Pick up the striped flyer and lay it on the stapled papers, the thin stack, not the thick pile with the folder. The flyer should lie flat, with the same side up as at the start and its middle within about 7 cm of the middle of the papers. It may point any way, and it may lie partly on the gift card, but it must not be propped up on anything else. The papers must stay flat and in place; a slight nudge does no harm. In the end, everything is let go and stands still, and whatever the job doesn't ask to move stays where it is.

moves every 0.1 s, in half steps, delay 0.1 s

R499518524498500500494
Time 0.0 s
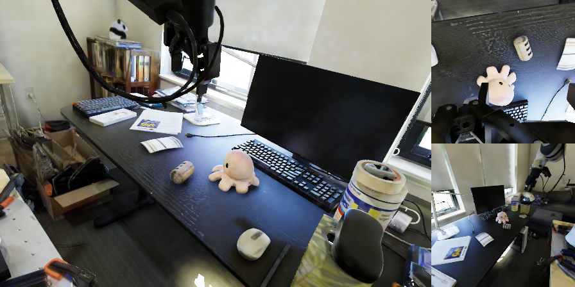C525 R491529370501594534436475573088e391438289

R498534549496500501494
R497550573494502501500
R499546569494502501500
R501552572494504501495
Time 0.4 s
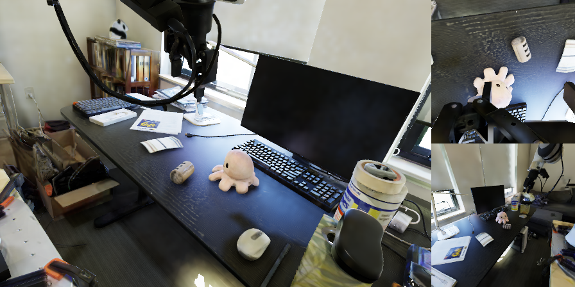C525 R491531374500595532436475573082e393437290

R506550574494504499495
R507552582494506499500
R507540570496504499500
R508542576496504501494
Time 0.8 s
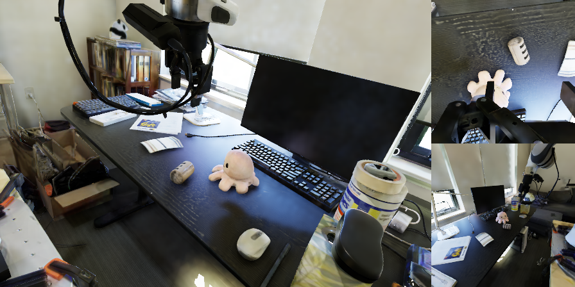C525 R489540385500596528436478574077e401434299

R510542579494506501494
R511546587494506499500
R512540575496506499500
R510544577496504501495
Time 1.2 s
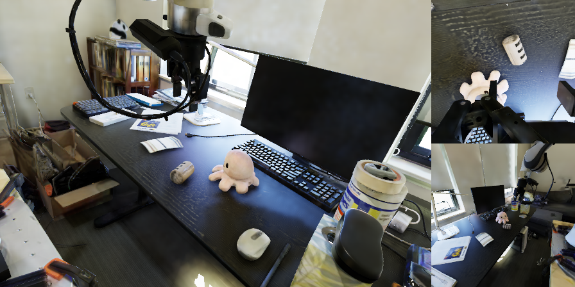C525 R488546395500597525436481575071e407432308

R510546579494504501495
R509550588494504501500
R510540575496504499500
R508544580496506499494
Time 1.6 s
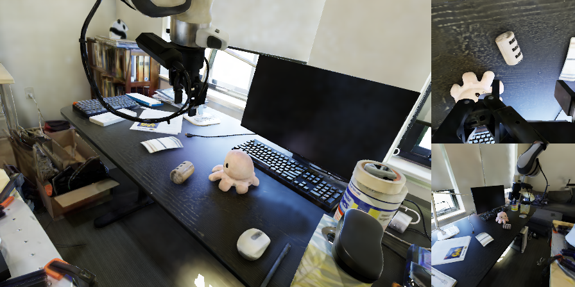C525 R488553404500598522436483575066e413432319

R509546582496506499494
R508550590496506501500
R508542578
R508546580496504501495
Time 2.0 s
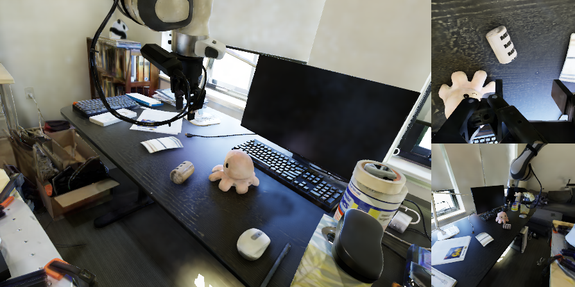C525 R487560414500598519437486576060e418434329

R509548584496504499495
R508552592494506499500
R508542578496504499500
R510546579496504499495
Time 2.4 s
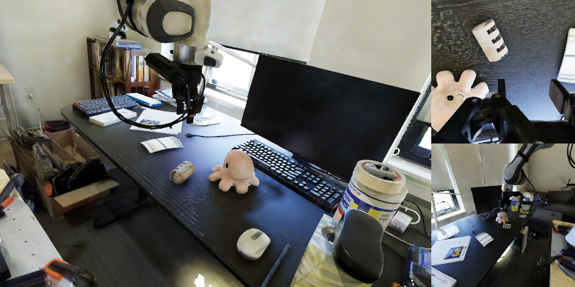C525 R487566424499599516438487577055e423438339

R512548581494504497495
R511552587494504497495
R510544575496504497500
R508546578494504499500
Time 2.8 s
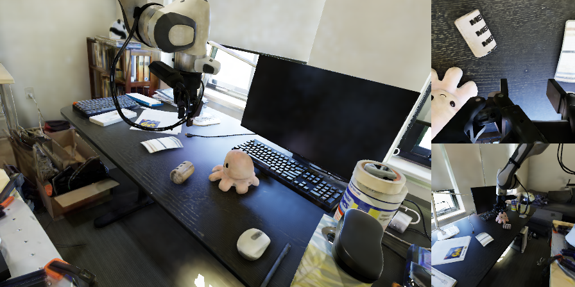C525 R486573435499599513438489578049e426443349

R510548579494504499500
R509552586492504499500
R507544572492502499500
R505548572492502499500
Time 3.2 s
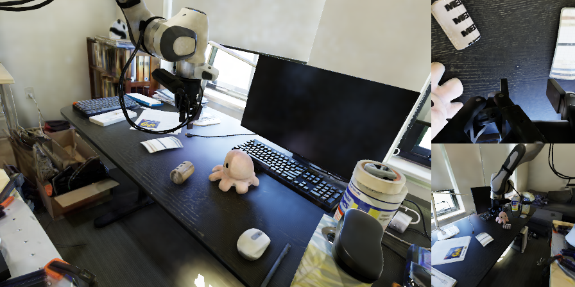C525 R486580445500599511439491579049e429449359

R504548574490502499500
R502552580490504501500
R503542568490502501500
R505546572490502501500
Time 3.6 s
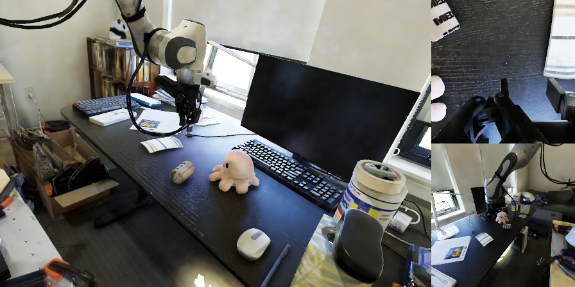C525 R486587455500600508439494579049e431457368

R506548574490502499500
R507552582490504499500
R505544570492504499500
R505548572492504499500
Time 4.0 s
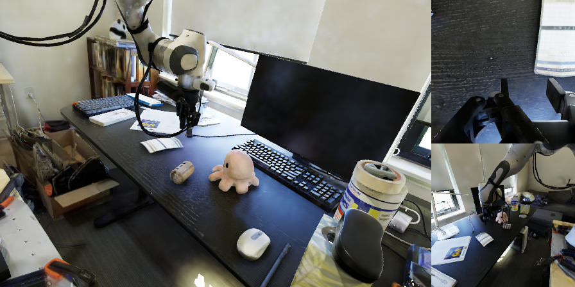C525 R485593463500600505440496580049e432464375

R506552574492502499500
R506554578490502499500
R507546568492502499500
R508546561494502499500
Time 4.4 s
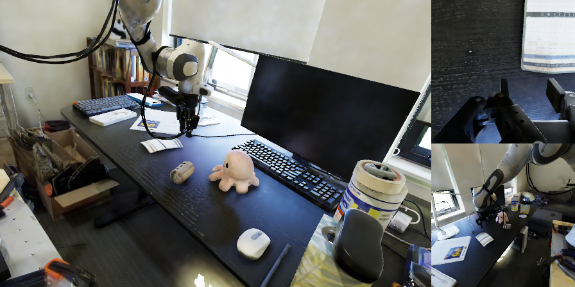C525 R485601474499600502440498580049e434476382

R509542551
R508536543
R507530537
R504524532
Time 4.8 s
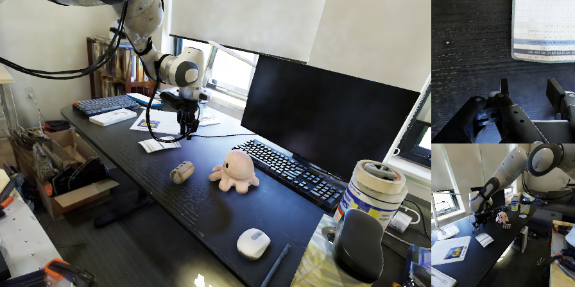C525 R485608480500600501440499580049e435487386

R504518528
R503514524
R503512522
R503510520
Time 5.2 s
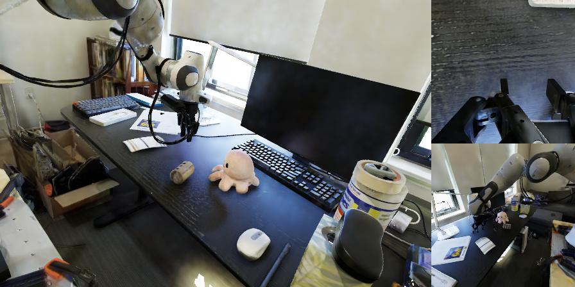C525 R485611484500600501440499580049e435492388

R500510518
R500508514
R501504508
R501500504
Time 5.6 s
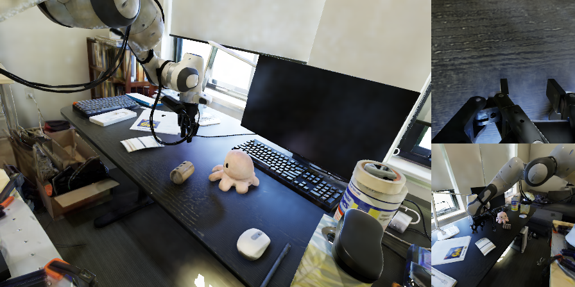C525 R485613486500600501440499580049e436496389

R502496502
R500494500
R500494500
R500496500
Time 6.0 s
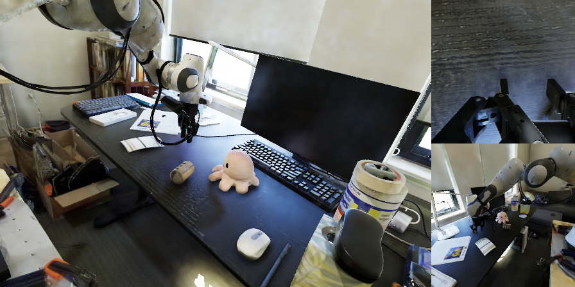C525 R485613486500600501440499580049e436497389

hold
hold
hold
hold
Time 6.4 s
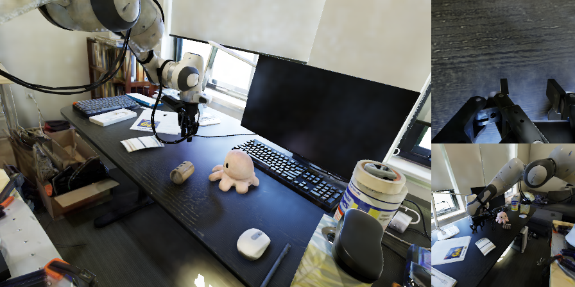C525 R485613487500600500441500580049e436497389

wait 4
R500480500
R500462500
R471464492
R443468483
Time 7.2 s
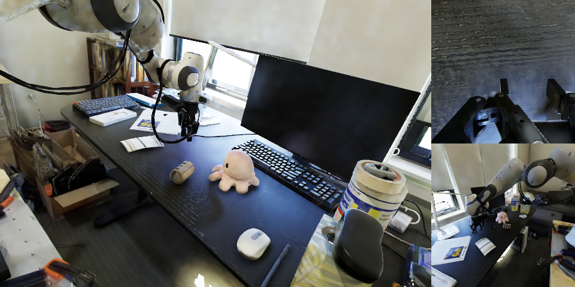C525 R485612487500600500441500580049e435497389

R422478476498502500500
R426484471
R436494472
R452500472
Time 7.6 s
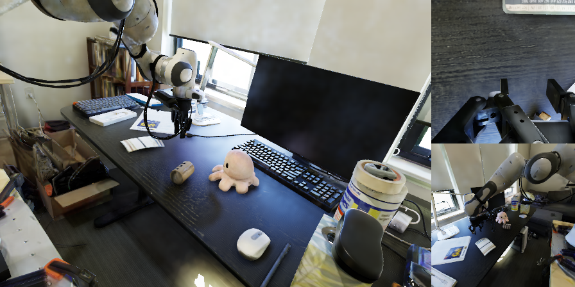C525 R477610487499600499441500581049e432493389

R464504472
R472504473
R477502477
R479500480
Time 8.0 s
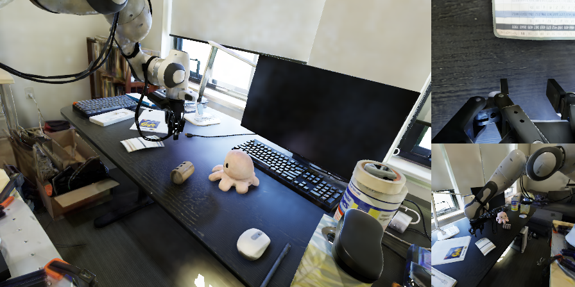C525 R470612485499600498441501581049e429490390

R480498482
R480496484
R480496484
R484494486
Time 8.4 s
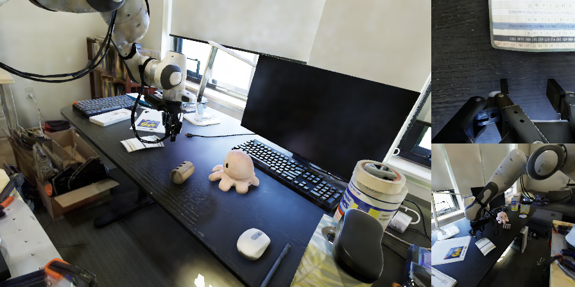C525 R468614484499600498441501581049e428489390

R488492487
R493490489
R496488488
R496490484
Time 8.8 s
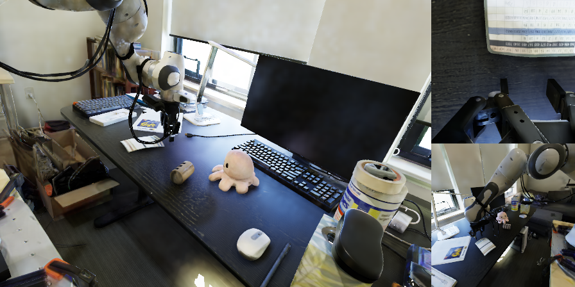C525 R466614485500600499441500581049e427488390

R495496480
R496504482
R498510486
R499510494
